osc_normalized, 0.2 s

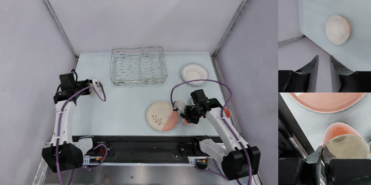R 148 -254 98, 12 31 -94, 93 -37 0, 4. L 317 342 227, 73 -23 -65, -68 -15 -71, 22. Camera -176 11 955, 52 2 -86, 1 -100 -2

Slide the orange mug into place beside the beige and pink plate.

[0.000, 0.000, 0.000, 0.003, 0.002, -0.004, 1.00, 0.000, 0.000, 0.000, 0.000, 0.000, 0.000, 0.48]
